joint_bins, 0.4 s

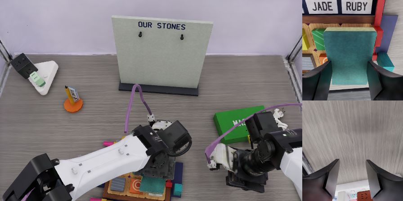R joints 9 77 55 -63 -15 -73, 218 -259 105, 4 27 -96, 99 -13 0, 47. L joints -53 116 88 -51 -11 -45, 248 -13 63, 26 -4 -96, -13 -99 0, 55. Camera -11 2 861, 54 -1 -84, -1 -100 1

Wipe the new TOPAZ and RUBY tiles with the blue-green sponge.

128 128 128 128 128 128 140 128 130 124 134 128 128 41
